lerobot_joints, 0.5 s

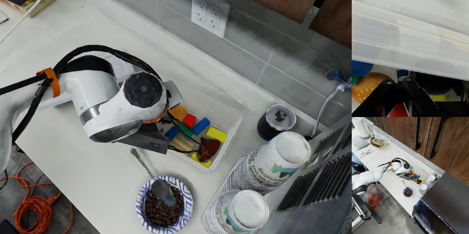R joints -28 68 13 -41 6 114 -50, 789 -246 31, 19 25 -95, -43 89 15, 48. Camera 577 -527 707, 35 29 -89, 63 -78 0
{"j1.pos": -27.7, "j2.pos": 67.8, "j3.pos": 12.9, "j4.pos": -41.3, "j5.pos": 6.0, "j6.pos": 114.0, "j7.pos": -50.4, "grip.pos": 54}

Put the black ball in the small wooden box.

{"j1.pos": -27.6, "j2.pos": 67.4, "j3.pos": 12.5, "j4.pos": -41.7, "j5.pos": 6.1, "j6.pos": 114.0, "j7.pos": -50.0, "grip.pos": 9}
